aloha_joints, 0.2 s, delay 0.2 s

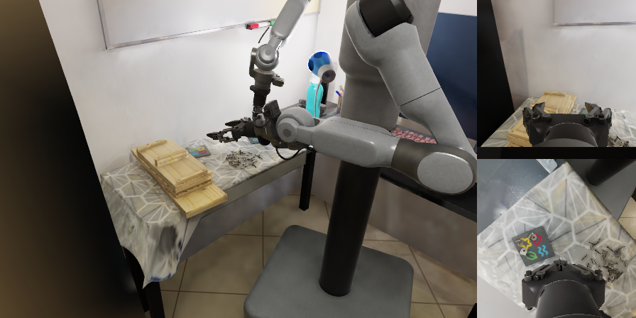R joints 39 62 -112 101 -36 21 -34, 424 -114 58, 11 6 -99, -38 92 1, 1. L joints 98 -74 -33 -129 -12 18 2, 410 200 211, 94 -18 -29, -17 -98 3, 89. Camera -87 1044 682, 39 -77 -51, -89 -45 0
[1.718, -1.294, -0.577, -2.245, -0.212, 0.312, 0.040, 1.00, 0.683, 1.083, -1.958, 1.770, -0.628, 0.374, -0.586, 0.01]

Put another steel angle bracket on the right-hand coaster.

[1.718, -1.294, -0.577, -2.245, -0.212, 0.312, 0.040, 1.00, 0.661, 0.982, -2.022, 1.785, -0.566, 0.278, -0.608, 0.00]
